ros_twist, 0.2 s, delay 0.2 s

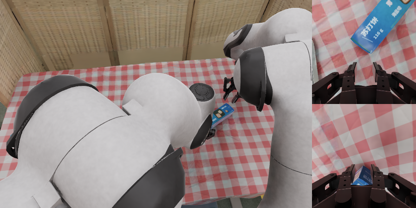R 569 -384 57, -18 28 -94, -40 -90 -19, 31. L 392 -187 59, 8 -13 -99, -39 -92 8, 31. Camera 13 18 837, 58 -7 -81, -11 -99 1

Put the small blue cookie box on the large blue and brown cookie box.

right_twist: {linear: {x: -0.041, y: 0.017, z: 0.018}, angular: {x: 0.01, y: 0.02, z: 0.00}}
right_gripper: {position: 0.031}
left_twist: {linear: {x: 0.047, y: -0.021, z: 0.018}, angular: {x: -0.01, y: -0.02, z: -0.01}}
left_gripper: {position: 0.031}
